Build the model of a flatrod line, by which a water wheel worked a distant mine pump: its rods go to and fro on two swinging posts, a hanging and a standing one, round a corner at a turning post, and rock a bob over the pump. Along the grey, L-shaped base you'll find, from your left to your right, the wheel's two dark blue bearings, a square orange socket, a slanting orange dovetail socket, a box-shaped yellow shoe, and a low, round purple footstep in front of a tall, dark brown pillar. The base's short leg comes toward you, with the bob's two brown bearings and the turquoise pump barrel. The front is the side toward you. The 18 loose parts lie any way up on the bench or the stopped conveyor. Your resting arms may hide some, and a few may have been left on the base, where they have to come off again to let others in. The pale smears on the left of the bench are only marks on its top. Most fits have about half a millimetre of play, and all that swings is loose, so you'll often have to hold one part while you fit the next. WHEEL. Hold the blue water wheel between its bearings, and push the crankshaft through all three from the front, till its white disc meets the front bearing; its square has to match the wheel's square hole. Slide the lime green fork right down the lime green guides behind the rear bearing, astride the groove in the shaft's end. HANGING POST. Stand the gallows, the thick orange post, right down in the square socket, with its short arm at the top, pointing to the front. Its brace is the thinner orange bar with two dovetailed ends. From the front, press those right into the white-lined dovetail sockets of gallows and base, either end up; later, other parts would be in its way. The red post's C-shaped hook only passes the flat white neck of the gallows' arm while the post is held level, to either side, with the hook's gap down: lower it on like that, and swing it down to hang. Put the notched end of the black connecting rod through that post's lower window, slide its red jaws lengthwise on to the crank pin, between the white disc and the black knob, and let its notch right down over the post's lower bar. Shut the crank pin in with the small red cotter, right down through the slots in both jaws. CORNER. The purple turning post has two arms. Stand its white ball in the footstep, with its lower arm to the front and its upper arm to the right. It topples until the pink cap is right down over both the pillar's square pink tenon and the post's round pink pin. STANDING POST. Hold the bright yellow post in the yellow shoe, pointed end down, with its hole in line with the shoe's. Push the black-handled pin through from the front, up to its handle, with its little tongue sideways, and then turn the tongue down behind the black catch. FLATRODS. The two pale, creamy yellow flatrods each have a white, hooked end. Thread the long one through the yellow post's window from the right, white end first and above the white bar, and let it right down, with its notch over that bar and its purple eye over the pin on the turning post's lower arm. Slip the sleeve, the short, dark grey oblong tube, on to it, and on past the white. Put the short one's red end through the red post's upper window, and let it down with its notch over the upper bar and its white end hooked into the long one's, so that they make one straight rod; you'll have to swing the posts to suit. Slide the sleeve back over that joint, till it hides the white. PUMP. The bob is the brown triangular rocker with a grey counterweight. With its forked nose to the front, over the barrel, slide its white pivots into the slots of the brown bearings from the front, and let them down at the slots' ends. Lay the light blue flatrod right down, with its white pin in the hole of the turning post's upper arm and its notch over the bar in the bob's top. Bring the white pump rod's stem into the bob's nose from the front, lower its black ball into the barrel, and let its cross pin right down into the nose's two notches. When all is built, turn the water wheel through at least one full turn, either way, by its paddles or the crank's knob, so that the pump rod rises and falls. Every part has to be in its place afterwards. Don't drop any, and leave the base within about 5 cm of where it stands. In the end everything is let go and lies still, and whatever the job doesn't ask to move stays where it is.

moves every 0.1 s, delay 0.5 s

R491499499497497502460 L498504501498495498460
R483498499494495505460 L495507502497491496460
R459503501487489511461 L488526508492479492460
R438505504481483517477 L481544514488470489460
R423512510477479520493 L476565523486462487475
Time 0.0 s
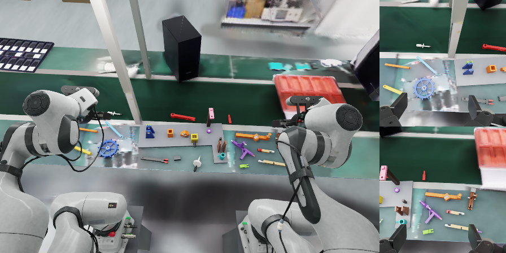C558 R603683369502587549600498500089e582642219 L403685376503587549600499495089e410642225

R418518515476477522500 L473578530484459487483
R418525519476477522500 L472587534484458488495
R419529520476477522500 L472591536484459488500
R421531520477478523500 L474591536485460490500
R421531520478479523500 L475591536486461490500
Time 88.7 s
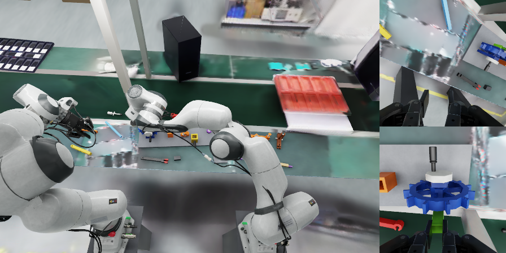C558 R440759422498597523400500494018e541673343 L379732380542591499580463547032e404615287

hold
hold
hold
hold
hold
hold
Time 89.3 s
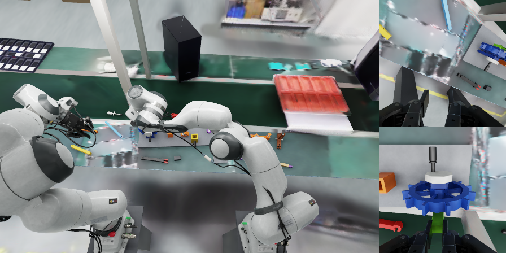C558 R440760422498597523400499494018e541674343 L379732380542591499580463547032e404615287

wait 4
R501504500
R501507500
R501512500
R500515500
R500517500
R500518500
R500514500
R500510500
R500507500
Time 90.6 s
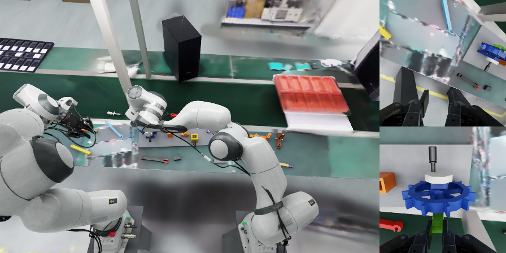C558 R440761422499597523400500494018e540674343 L379732380542591499580463547032e404615287

R500505500
R500504500
R500503500
R500503500
R500503500
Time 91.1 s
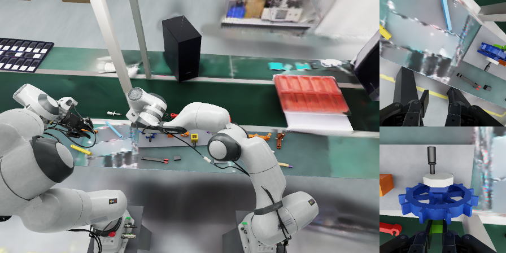C558 R440764422499597522400500494018e540676343 L379732380542591499580463547032e404615287

R500503500
R500503500
R500503500
R500503500
R501503500
R501503500
R501503500
R501503500500500501514
R501503500500500501510
R501503500500500501510
hold
R501496501
R501490502
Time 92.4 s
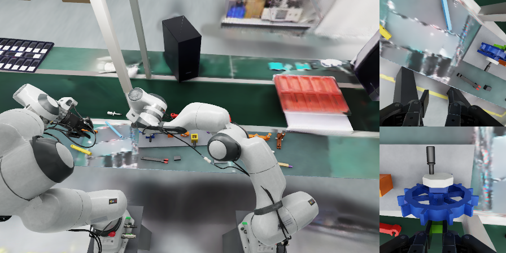C558 R440765422499597522400500494018e540676343 L379732380542591499580463547032e404615287

R500489501
R500490500
R501492500
R502495500
R503498499
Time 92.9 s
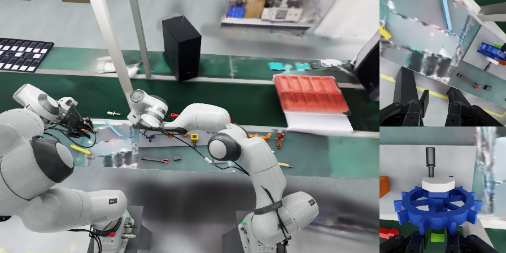C558 R440768422498598522400499493028e540677344 L379732380542591499580463547032e404615287

R503501498
R503501498
R502501498
R501501499
hold
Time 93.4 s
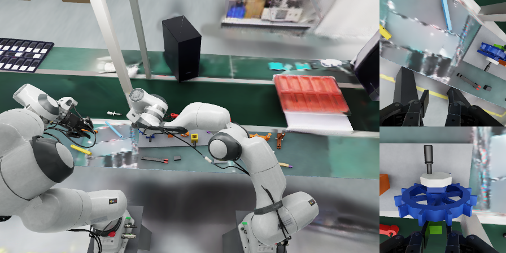C558 R439765423497597523400498494028e540676344 L379732380542591499580463547032e404615287

hold
hold
R500497499
R500493498
R500487497
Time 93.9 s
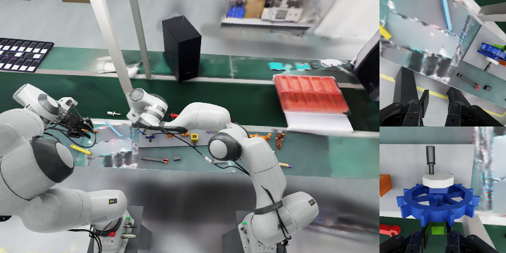C558 R440765423498597522400499494028e540676343 L379732380542591499580463547032e404615287

R501482495
R504473492500501499514
R507466488499501500514
R525460478495505500514
R543457469491509501500
R565461463487513501500
R582464461486516502500
R593473462485518502500
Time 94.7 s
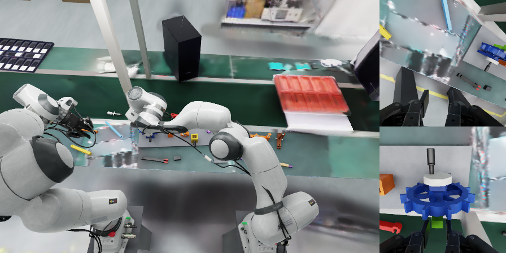C558 R440761422498597523400499494028e541674343 L379732380542591499580463547032e404615287

R597480464486519503500
R596487469487520505500
R593492473488522506500
R590495478489523508500
R587496482490524508500
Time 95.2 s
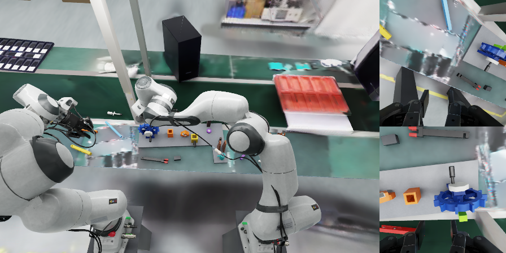C558 R456745413500599512400499508042e556654341 L379732380542591499580463547032e404615287

R585497488492523509500
R584497492493523510500
R582499497494523511500
R581500501496524511500
R580502506498525511500
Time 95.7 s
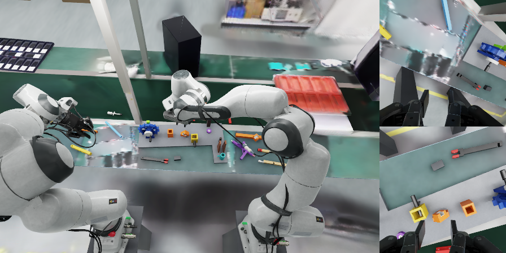C558 R495742403498600493407501536042e579635332 L379732380542591499580463547032e404615287

R578504510499525511500
R578507514500526511500
R577509518501526511500
R576513523502527511500
R576515526502527511500
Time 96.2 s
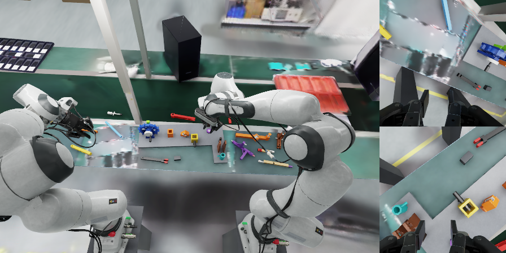C558 R531747397487597480423503564042e592625319 L379732380542591499580463547032e404615287

R574520530503528511500
R571525535504529512500
R567534541504529512500
R565542546504530512500
R557547551505529512500
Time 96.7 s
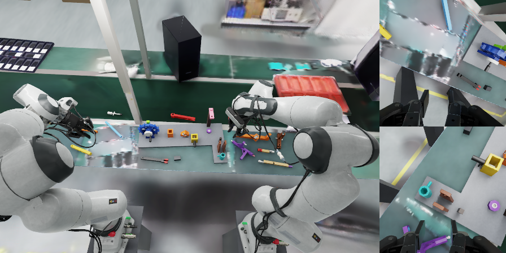C558 R565755396472594480451504587042e599623313 L379732380542591499580463547032e404615287

R550548557505528511500
R534540554505522509500
R523530551504517507500
R512516543505511505500
R506504537505507503500
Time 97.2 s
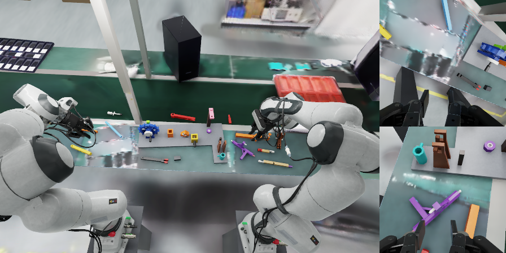C558 R596767399460591491486504599042e612628316 L379732380542591499580463547032e404615287

R504498532505505502500
R504495529505504501500
R504495528505504501500
R503496527505503501500
R503498522504502501500
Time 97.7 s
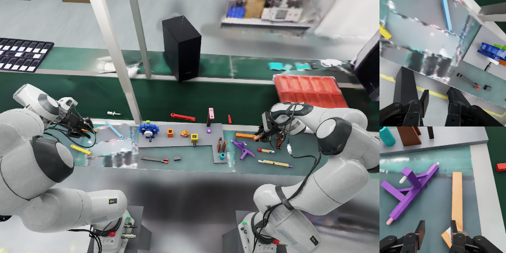C558 R606781407452588500507504600042e626639323 L379732380542591499580463547032e404615287

R503501515503501501500
R503504508
R502505502
R501503500
hold
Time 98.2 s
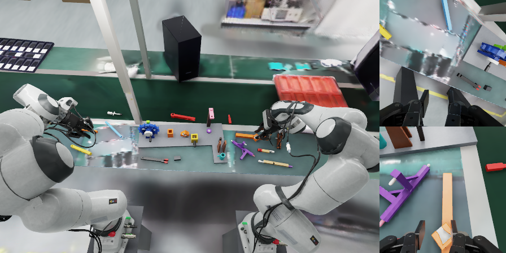C558 R607780412451587504510502599042e626640324 L379732380542591499580463547032e404615287

R500498499
R500497499
R500497499
R500498498
R500498498
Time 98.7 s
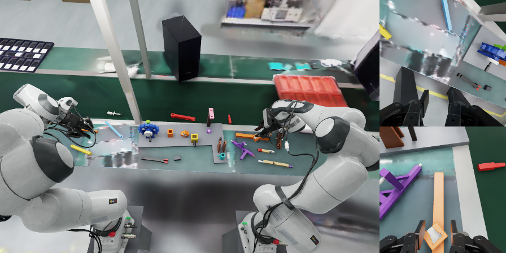C558 R607781415450587506511500599042e627642325 L379732380542591499580463547032e404615287

R500498498
R500498498
R500498498
R496505499500500501500
R493512499500500502500
R486524500
R480535501500500503500
R479538501
R482536501
R489526501
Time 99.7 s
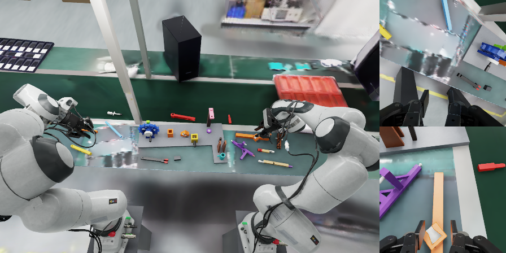C558 R607781415450586506511499599042e627643326 L379732380542591499580463547032e404615287

R496515502
R500508503
R501505504
R501504503
R501505503
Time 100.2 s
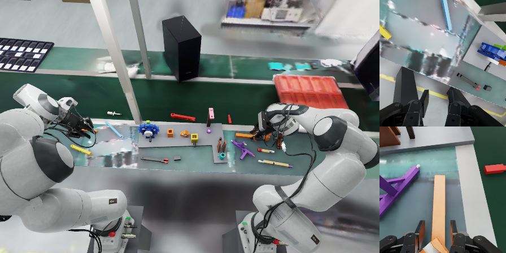C558 R601790415448585506510500599042e629647329 L379732380542591499580463547032e404615287

R500505502
R500505502
R499504502501500500460
R500503501501500500460
R500501500500500500460
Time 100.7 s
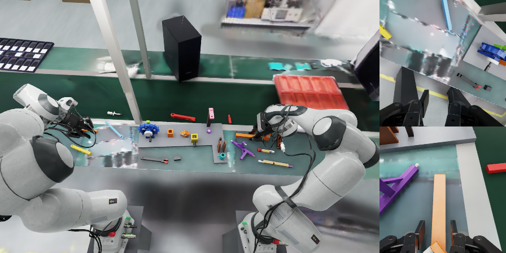C558 R601792415448585506511500599042e630649330 L379732380542591499580463547032e404615287

R500500500500500500475
R500499500500500500479
R500499500500500500479
R500499500500500500479
hold
hold
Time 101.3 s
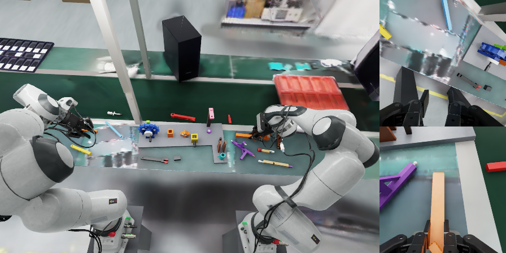C558 R600793415448585506511499599021e630650331 L379732380542591499580463547032e404615287

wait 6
R500489500
R500480500
R498463499499499499490
R497447498499498498490
R484430494496492494490
R472419490493486489490
R457416487491480482490
R447417487491476477490
R438424488493474473490
R435430489495473471490
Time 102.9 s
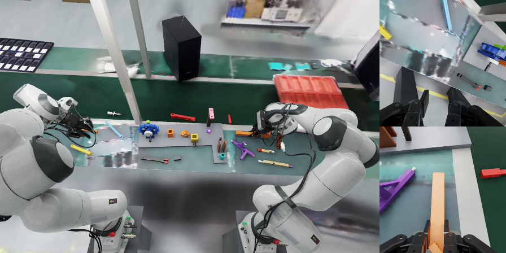C558 R599787418448585507508497600021e627646330 L379732380542591499580463547032e404615287

R435439490499473470490
R435445492502473469490
R434452495506472469490
R433456497509472468490
R430461499514472469490
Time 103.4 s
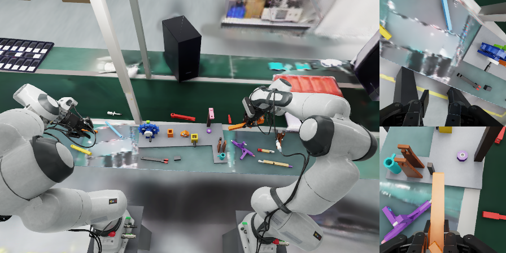C558 R580760417467594488479505598021e608632325 L379732380542591499580463547032e404615287

R429464501517472471490
R428470502522472473490
R428474504525471476490
R428481505527471480490
R427488506529471483490
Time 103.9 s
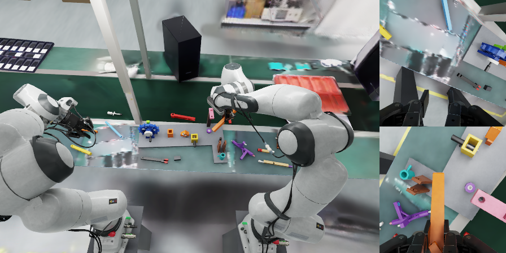C558 R549743414510599489445514582021e588626322 L379732380542591499580463547032e404615287

R427500507530470488490
R426509507530468492490
R427521507530467496490
R429528507530467499490
R438537506526469502490
